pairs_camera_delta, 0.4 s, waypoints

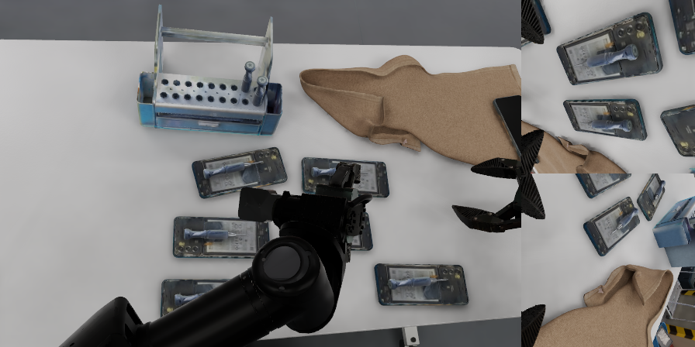R 363 25 975, -75 -16 64, 54 -70 47, 94. L 160 64 879, 38 4 92, 12 -99 0, 94. Camera 889, 15 -39 -91

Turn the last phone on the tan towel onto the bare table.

R: position x=+50 y=-23 z=+13 rotation rx=-1.8 ry=+3.6 rz=+5.4 grip=-1 | L: position x=+10 y=-2 z=-5 rotation rx=+3.2 ry=+1.6 rz=+1.4
